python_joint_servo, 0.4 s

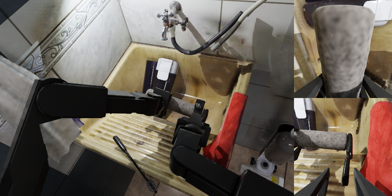R joints -83 29 83 -112 -95 -79 39, 519 -92 329, 67 12 -74, 5 -99 -12, 41. L joints -67 -178 30 76 -104 4 30, 614 69 265, 61 3 -79, 79 -8 61, 47. Camera 211 -217 986, 44 41 -80, 43 -88 -21
right.servo_j([-1.450, 0.505, 1.456, -1.952, -1.662, -1.386, 0.685])
right.gripper.move(0.041)
left.servo_j([-1.174, -3.105, 0.524, 1.331, -1.810, 0.067, 0.524])
left.gripper.move(0.047)

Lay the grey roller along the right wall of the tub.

right.servo_j([-1.508, 0.622, 1.529, -1.901, -1.649, -0.939, 0.748])
right.gripper.move(0.063)
left.gripper.move(0.002)
